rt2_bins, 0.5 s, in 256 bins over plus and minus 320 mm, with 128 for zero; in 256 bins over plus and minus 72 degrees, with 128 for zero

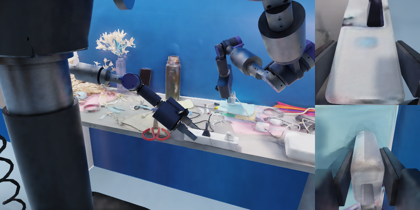R 737 -396 51, 48 -21 -85, 87 -2 50, 24. L 338 -296 27, -2 -83 -56, -100 3 -1, 54. Camera -386 -418 426, 87 33 -36, 36 -93 0

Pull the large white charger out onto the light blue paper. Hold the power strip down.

0 128 128 128 128 128 129 148 128 128 128 128 128 128 155
